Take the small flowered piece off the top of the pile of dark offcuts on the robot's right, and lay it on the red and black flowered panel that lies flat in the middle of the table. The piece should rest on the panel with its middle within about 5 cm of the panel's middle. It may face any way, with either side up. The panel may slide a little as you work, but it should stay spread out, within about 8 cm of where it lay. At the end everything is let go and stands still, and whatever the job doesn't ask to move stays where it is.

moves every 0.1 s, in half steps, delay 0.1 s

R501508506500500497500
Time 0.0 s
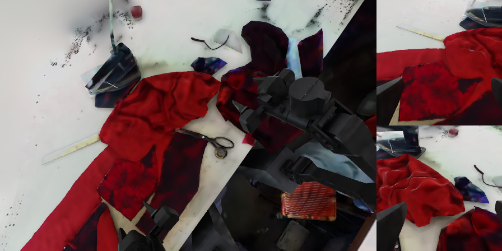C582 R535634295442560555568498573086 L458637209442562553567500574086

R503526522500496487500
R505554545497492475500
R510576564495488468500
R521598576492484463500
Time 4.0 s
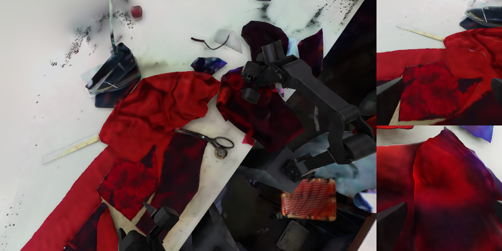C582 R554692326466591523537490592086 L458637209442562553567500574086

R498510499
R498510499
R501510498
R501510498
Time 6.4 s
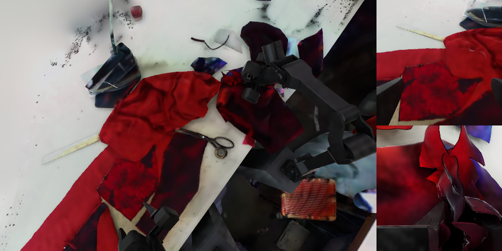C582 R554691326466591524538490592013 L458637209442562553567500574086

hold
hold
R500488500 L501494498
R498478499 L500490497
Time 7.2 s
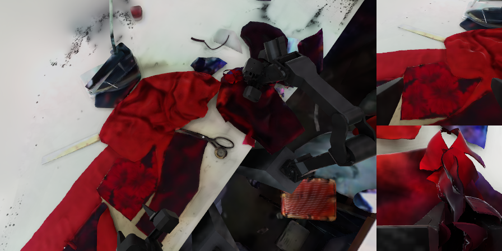C582 R554686326466591524538490592012 L458634208442562552567500574086

R499470502 L500490497
R497470500503502500490 L500490497497500498500
R494470498 L501486496
R494470495503504500490 L501486496
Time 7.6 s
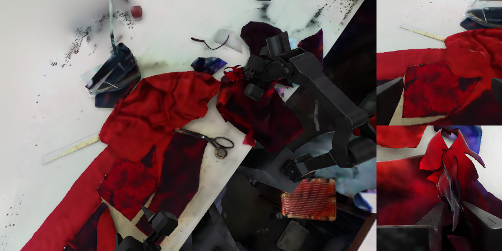C582 R553680326466591524538490592012 L458632207443564551567500574086

R492470494 L501488496500500497500
R494470495503504500490 L501488496
R492468497 L501488496
R492472497502502501490 L500490497498500499500
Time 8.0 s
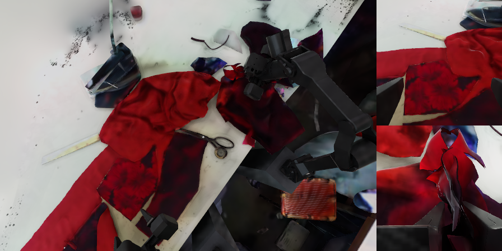C582 R552674325467591526540488591012 L458629206444565551567500574086

R489474494503502502490 L498490496
R487474490 L501488496497500498500
R485474490503502500490 L501488496
R486474492 L501488496
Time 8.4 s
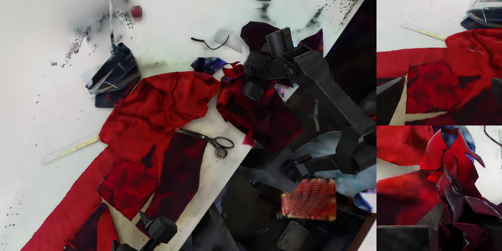C582 R549669323466590528541488590012 L458626205444566550567500574086

R487474490503504500490 L500488497497500498500
R487474490 L498488496
R488476493503502500490 L501490496
R486476492503502500490 L501488496498500499500
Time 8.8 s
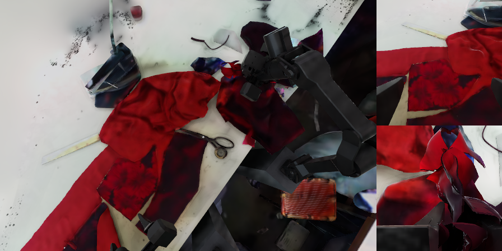C582 R547665321467590530543486589012 L458624205445568549567500575086

R486476489 L500488497
R484476488502504501490 L498490496498500496500
R486476489 L501490496
R485476490503504500490 L501488496
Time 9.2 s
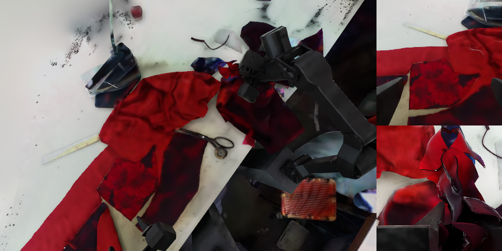C582 R543660319467589531544485588012 L458621204446569548567500575086

R485478490 L501488496498500499500
R487480490 L500490497
R492486494503502500490 L500494497
R492488494 L500494500498502499500
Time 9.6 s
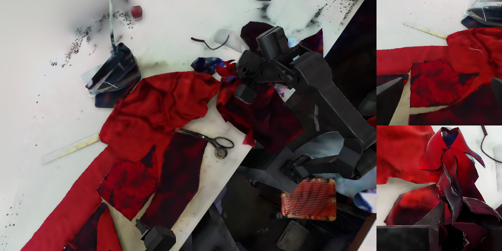C582 R540656317468589533546484588012 L458619203446569548567500575086

R491488495 L500494497
R492486494 L500492497
R492488494500502500490 L500494497498500499500
R494488495 L501496498
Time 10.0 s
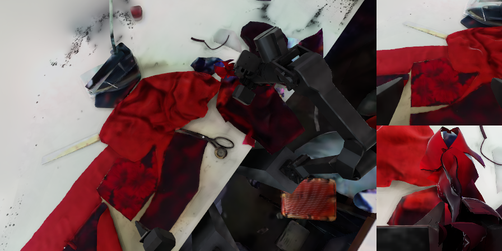C582 R539654316468588534546483587012 L458618203447570548567500574086

R492488497 L501494498
R494490495503502500490 L498496499
R495494496 L498496499498500499500
R495492496 L500496500
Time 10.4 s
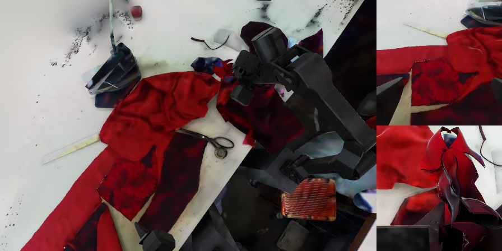C582 R537652315469588535548483586012 L458616202448571548567500574086

R495492496 L501496498
R497492498 L501496498
R494492498 L501498498
R494490498 L500498500
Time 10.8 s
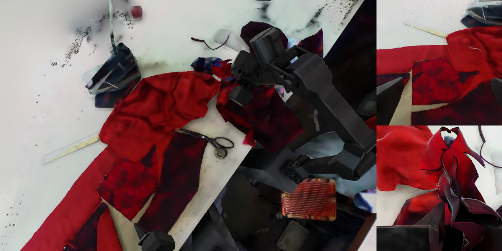C582 R536650315469588535548482586012 L458616202448571547567500574086

R495492496 L498496499
R495492496 L500496497498500499500
R497492498503502500490 L501496498
R495492496 L500498500
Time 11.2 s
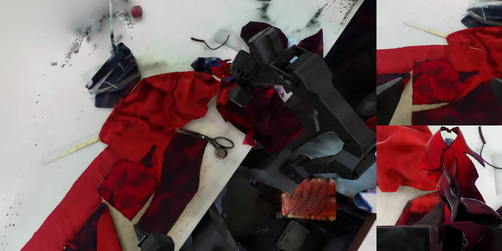C582 R535649314469588536548482586012 L458615202448571547567500574086

R497494498 L500498500
R498496499
hold
hold
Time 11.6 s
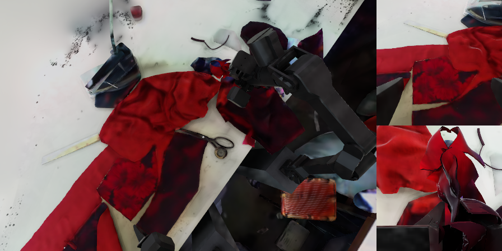C582 R534648313469588537548481585012 L458614202448572547567500574086

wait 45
R487502500
R453510495500492503490
R402520485502482507490
R354532471503474510490
R316544445503470512490
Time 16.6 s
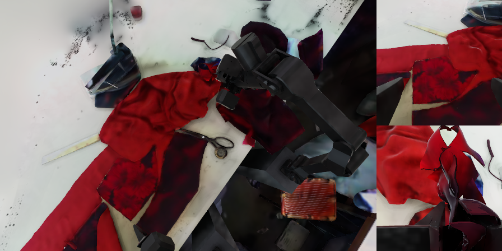C582 R521651312464587535542481589012 L458615202448572547567500574086

R290556414502464514490
R277566376502460517490
R281574338499458517490
R296584304496458517490
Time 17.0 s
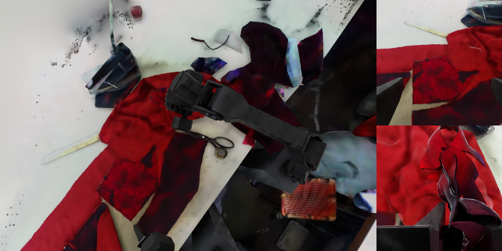C582 R479665292448582525520483597012 L458615202448572547567500574086

R325588281496460517490
R358586271495462516490
R394580280494466513490
R429568307494472511490
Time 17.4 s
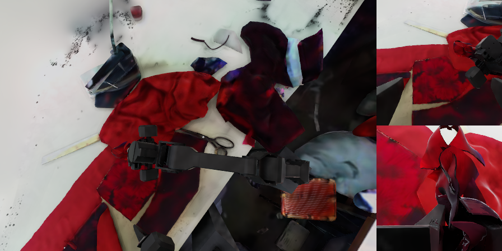C582 R447683247436576506494487599012 L458615202448572547567500574086

R455550351495478509490
R477528410496486505490
R491510467
R497498498
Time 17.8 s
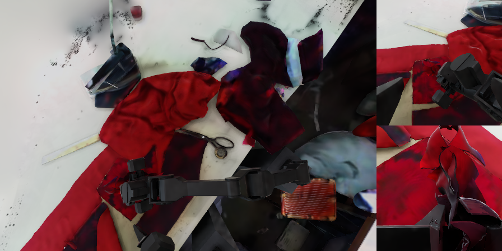C582 R439693222432573495481489598012 L458615202448572547567500574086

R499496502
hold
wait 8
R497502500
R497508500
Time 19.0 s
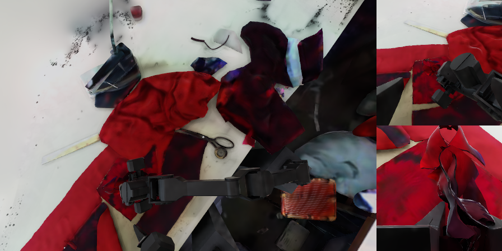C582 R438693222432573495481490598012 L458615202448572547567500574086

R497508500
R497508500
R496510499
R496508499
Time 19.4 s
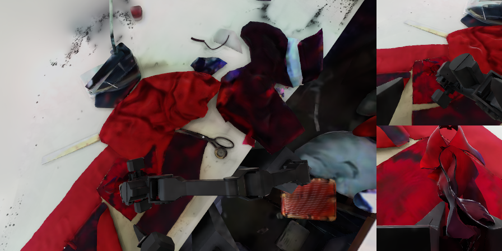C582 R438695222432573495481490598012 L458615202448572547567500574086

R498508499
R498510499
R497510498
R497510500
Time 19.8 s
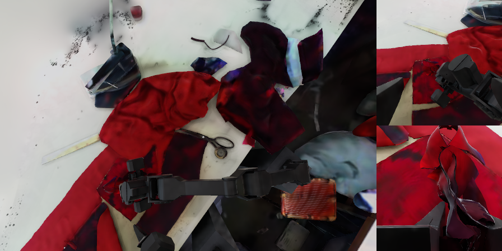C582 R437696222432573495481490598012 L458615202448572547567500574086

R496506499
R497508498
R497506498
R497508500
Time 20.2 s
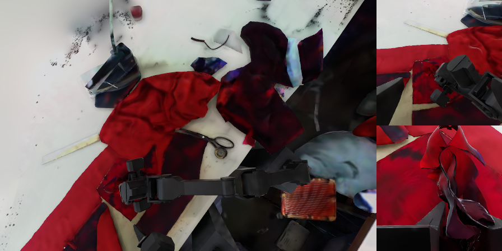C582 R436698222432573495481490598012 L458615202448572547567500574086

R497508498
R497508500
R497508500
R497508500
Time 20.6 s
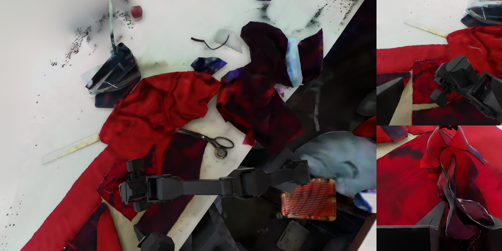C582 R436699221432573495481490598012 L458615202448572547567500574086

R496508499
R497510498
R497510498
R497508500
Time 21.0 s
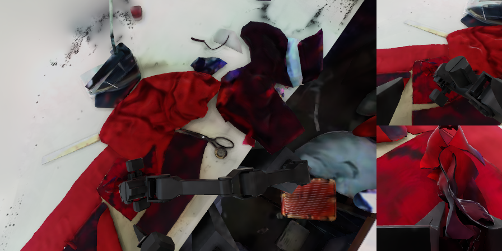C582 R435700221432573495481490598012 L458615202448572547567500574086

R498510499
R498512499
R497512498
R497510500
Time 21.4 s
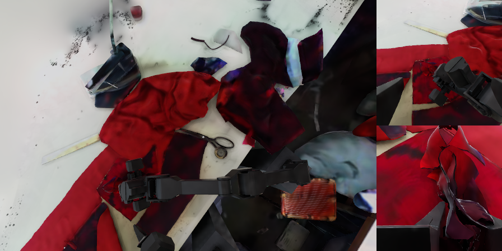C582 R434701221432573495481490598012 L458615202448572547567500574086

R500514500
R498512499
R497514500
R498514499
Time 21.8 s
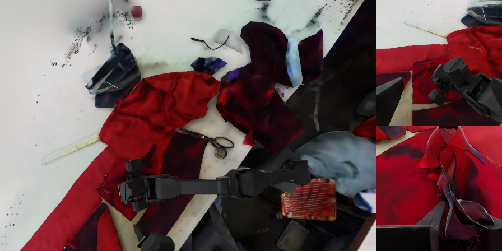C582 R434703221431573495481490598012 L458615202448572547567500574086

R500500500
R500500500
hold
hold
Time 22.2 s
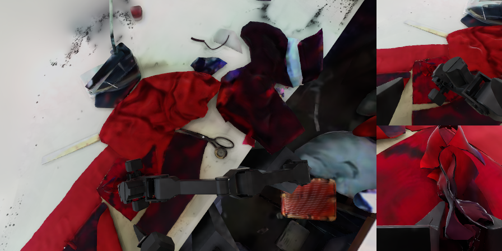C582 R434703221432573495481490598012 L458615202448572547567500574086

hold
R500498500502500501540
R500496500500500500540
R501496498500500500540
